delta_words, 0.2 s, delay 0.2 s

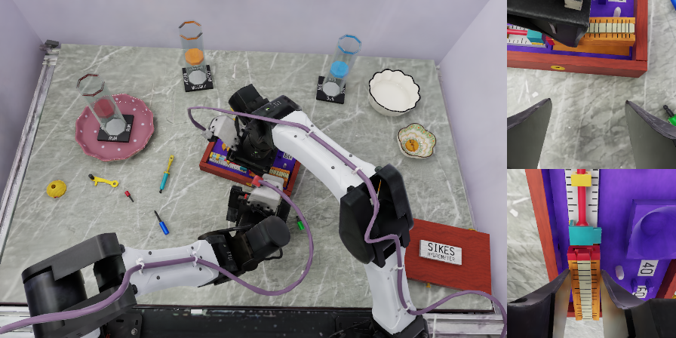R 53 800 353, -21 98 8, 32 -1 95, 28. L 53 795 259, 23 46 86, 97 0 -26, 74. Camera 851, 4 92 40, 100 -5 0

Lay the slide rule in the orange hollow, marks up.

R right 3 down 2 near 3 tipnear 1 cw 2 tipright 1 close 14 L open 1
